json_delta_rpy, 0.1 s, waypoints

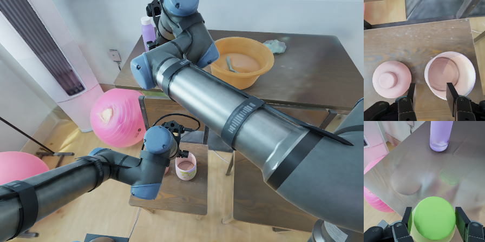R 694 139 531, 55 34 -77, 54 -84 0, 55. L 395 80 225, 31 -4 -95, -15 -99 0, 40. Camera 74 -9 923, 58 8 -81, 9 -100 -4

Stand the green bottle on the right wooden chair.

{"right": {"position": {"x": -0.5, "y": 0.0, "z": 0.6}, "rotation": {"roll": 0.2, "pitch": 0.3, "yaw": 0.3}, "grip": 0.09}, "left": {"position": {"x": 0.1, "y": -0.1, "z": 0.0}, "rotation": {"roll": 0.0, "pitch": 0.0, "yaw": 0.4}, "grip": 0.45}}
